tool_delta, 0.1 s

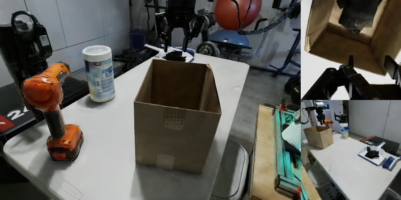R 80 163 525, -2 100 3, -99 -1 -17, 55. Camera 434, 2 56 83, 100 -3 0

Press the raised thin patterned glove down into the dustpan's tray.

R422466508501504470501
